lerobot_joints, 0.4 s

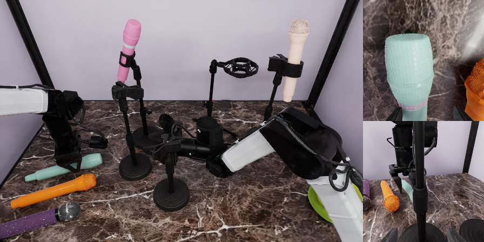R joints 48 134 76 57 -35 -1, 353 89 124, 18 98 -3, 98 -18 -1, 55. L joints -11 108 77 -58 1 59, 338 331 50, 0 -3 -100, -94 -34 1, 56. Camera -171 -21 648, 77 2 -64, 2 -100 -1
{"right_j1.pos": 48.1, "right_j2.pos": 134.4, "right_j3.pos": 75.5, "right_j4.pos": 56.5, "right_j5.pos": -35.0, "right_j6.pos": -1.0, "right_grip.pos": 59, "left_j1.pos": -10.8, "left_j2.pos": 108.0, "left_j3.pos": 76.5, "left_j4.pos": -57.5, "left_j5.pos": 1.4, "left_j6.pos": 59.2, "left_grip.pos": 59}

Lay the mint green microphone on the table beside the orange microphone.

{"right_j1.pos": 48.1, "right_j2.pos": 134.4, "right_j3.pos": 75.5, "right_j4.pos": 56.5, "right_j5.pos": -35.0, "right_j6.pos": -1.0, "right_grip.pos": 59, "left_j1.pos": -10.6, "left_j2.pos": 107.5, "left_j3.pos": 76.5, "left_j4.pos": -58.1, "left_j5.pos": 2.5, "left_j6.pos": 58.9, "left_grip.pos": 59}
